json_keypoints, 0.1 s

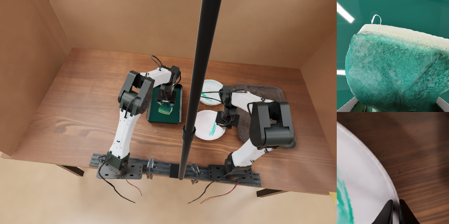R 222 -255 51, -10 -15 -98, -32 -93 18, 7. L 378 50 21, -2 1 -100, -14 -99 -1, 49. Camera -185 49 870, 52 -1 -86, 2 -100 2
{"right": {"points": [233.6, -236.3, 169.1, 226.2, -242.0, 48.7, 217.4, -267.5, 53.6]}, "left": {"points": [380.1, 48.6, 141.1, 373.1, 15.4, 20.9, 382.5, 84.0, 21.3]}}

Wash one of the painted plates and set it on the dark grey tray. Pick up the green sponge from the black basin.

{"right": {"points": [232.7, -256.4, 216.6, 236.1, -246.0, 96.7, 229.8, -264.9, 96.6]}, "left": {"points": [372.9, 52.1, 168.0, 376.5, 37.0, 48.3, 380.4, 63.8, 48.1]}}
